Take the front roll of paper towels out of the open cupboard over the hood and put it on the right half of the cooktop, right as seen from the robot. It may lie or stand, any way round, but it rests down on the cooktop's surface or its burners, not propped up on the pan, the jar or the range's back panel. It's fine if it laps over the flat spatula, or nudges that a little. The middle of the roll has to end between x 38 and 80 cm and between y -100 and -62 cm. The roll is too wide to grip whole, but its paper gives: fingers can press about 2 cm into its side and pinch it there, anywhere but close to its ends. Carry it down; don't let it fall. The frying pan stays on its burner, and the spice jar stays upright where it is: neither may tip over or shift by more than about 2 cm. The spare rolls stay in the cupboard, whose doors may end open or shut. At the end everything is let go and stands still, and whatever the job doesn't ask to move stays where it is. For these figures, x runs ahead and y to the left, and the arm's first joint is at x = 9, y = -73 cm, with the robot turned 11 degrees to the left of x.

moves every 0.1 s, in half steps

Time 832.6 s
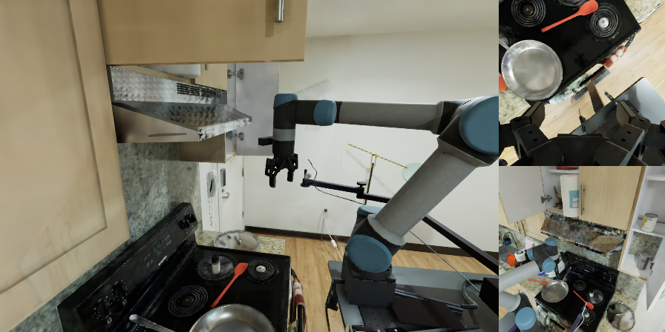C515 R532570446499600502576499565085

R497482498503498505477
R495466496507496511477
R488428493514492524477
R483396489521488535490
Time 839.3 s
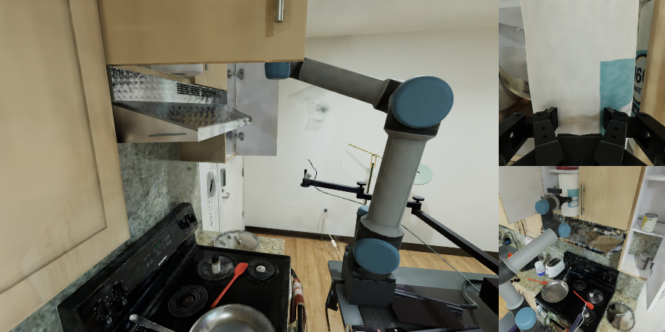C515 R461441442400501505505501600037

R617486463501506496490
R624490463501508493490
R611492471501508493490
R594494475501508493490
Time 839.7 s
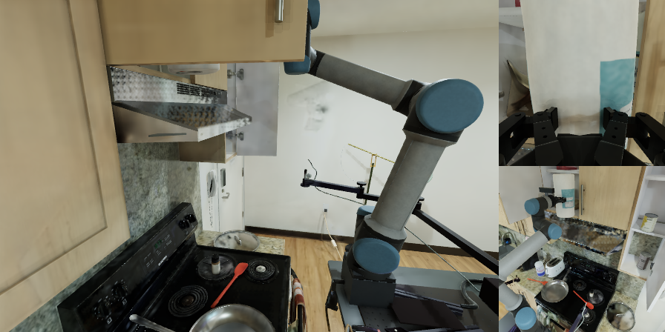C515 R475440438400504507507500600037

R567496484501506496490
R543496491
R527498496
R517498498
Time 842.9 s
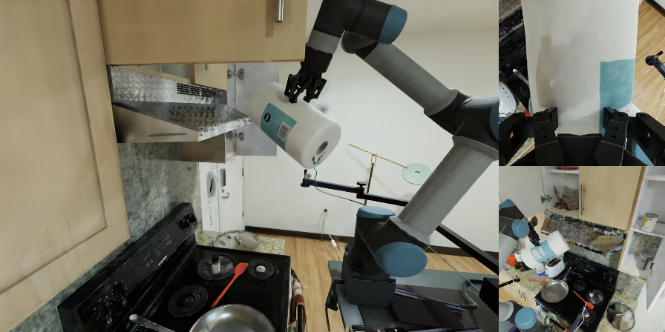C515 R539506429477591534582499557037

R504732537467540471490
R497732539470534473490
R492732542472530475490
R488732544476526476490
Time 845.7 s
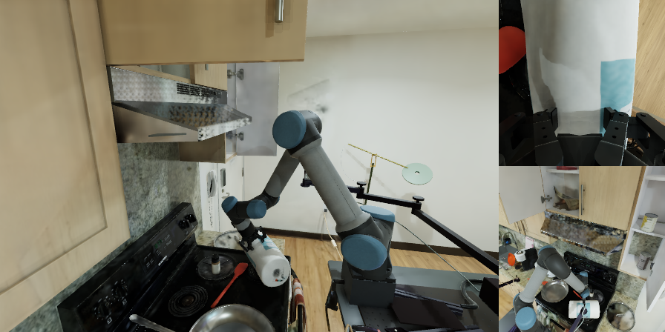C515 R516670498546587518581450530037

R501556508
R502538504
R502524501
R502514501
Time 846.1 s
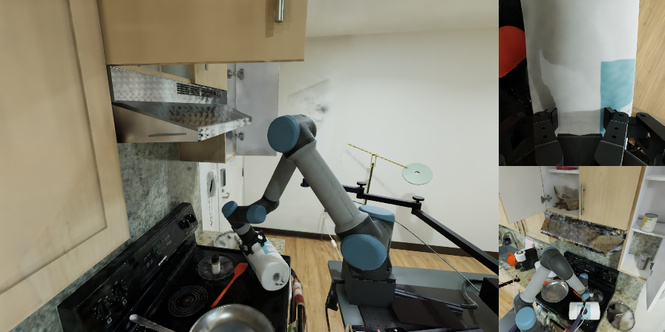C515 R516675499546587518581450530037

R502508501
R502506501
R500504500
hold
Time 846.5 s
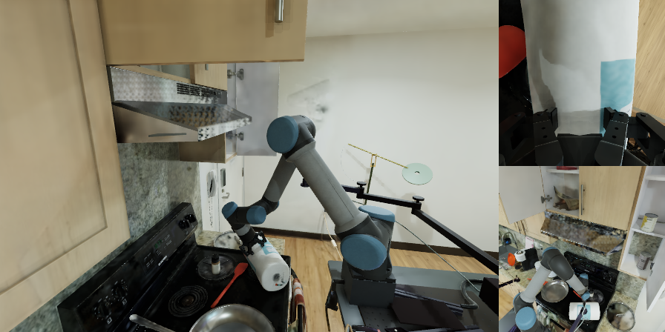C515 R516676499547587518581450530037

hold
hold
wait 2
R501500498500500500521
R501500498500500500521
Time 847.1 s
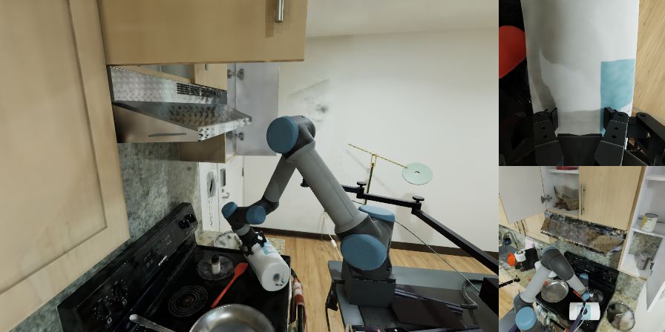C515 R516676499547587518581450530037

R501500498500500500521
R501500498500500500521
R497492498500500500517
R493486497
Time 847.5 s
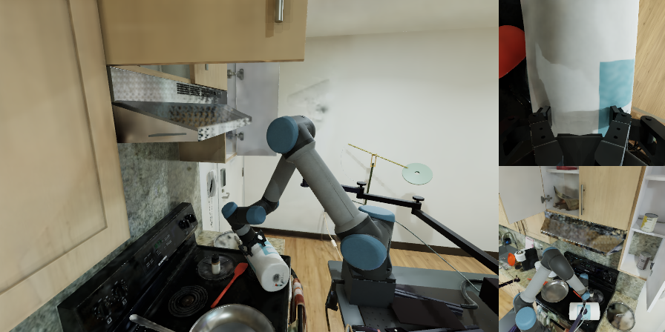C515 R516676499547587517581450530058

R479462491
R466438488
R450408483
R438386478
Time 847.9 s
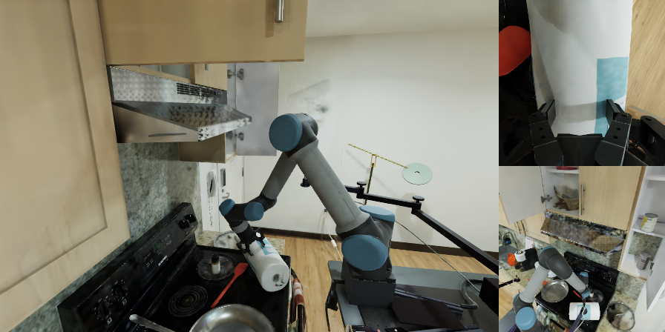C515 R513670498548586517581449530059

R435382479
R437384480
R447404483
R457422486
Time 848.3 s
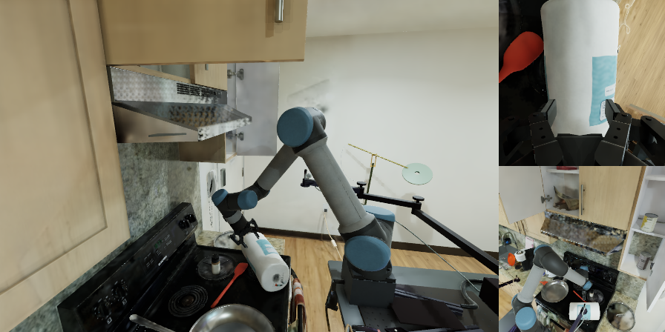C515 R507658495548586517581449530059

R471446492
R481464495
R488478498
R491486498
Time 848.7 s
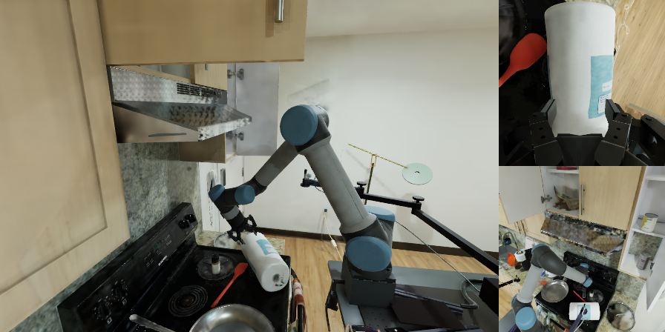C515 R504653494548586517581449530059

R494490501
R496496502
R499498502
hold
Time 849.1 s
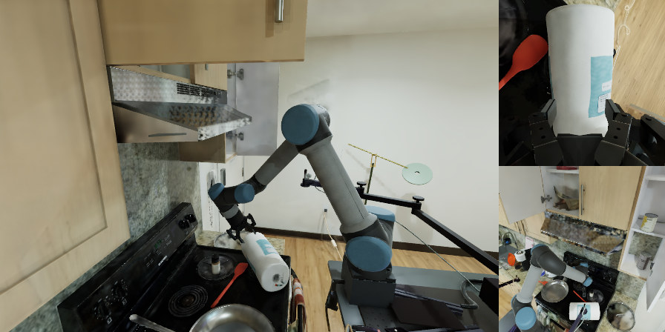C515 R503652494547587518581450530059

hold
hold
R502504501
R503504500
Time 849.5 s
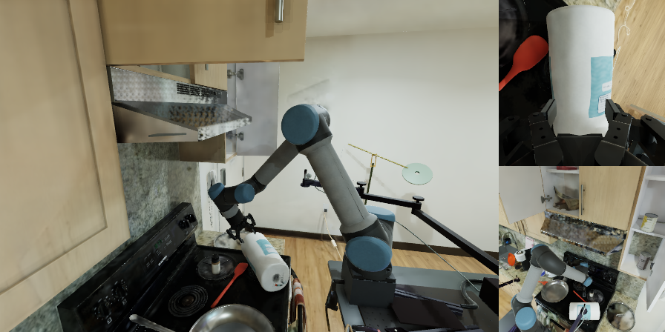C515 R503652494547587518581450530059

R503504500
R503504500
R503504500
hold
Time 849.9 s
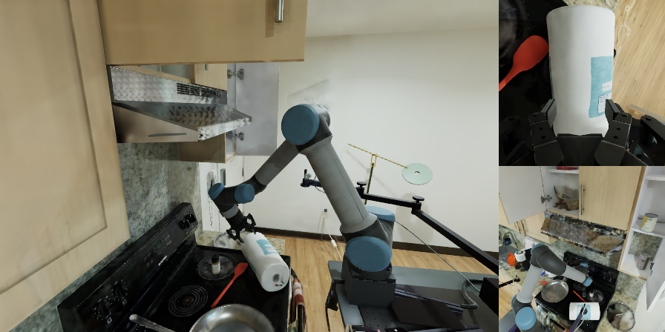C515 R503652494547587518581450530059

hold
hold
hold
hold
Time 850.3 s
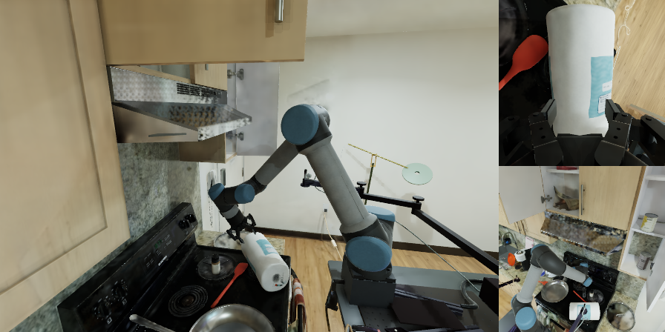C515 R503652494547587518581450530059

done
